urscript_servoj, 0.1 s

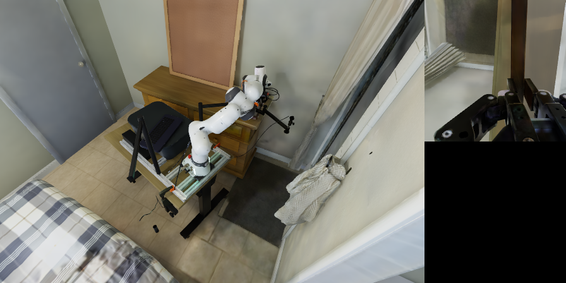R joints 57 52 55 -76 -55 106 10, 8 744 220, 17 8 -98, -94 -30 -19, 16. Camera 652 -603 1281, -46 51 -73, 74 67 0
servoj([0.9893, 0.9015, 0.9569, -1.3318, -0.9617, 1.8531, 0.1739])
rq_move(208)

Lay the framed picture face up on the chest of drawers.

servoj([0.9662, 0.9647, 0.9673, -1.2856, -0.9109, 1.8370, 0.1097])
rq_move(254)
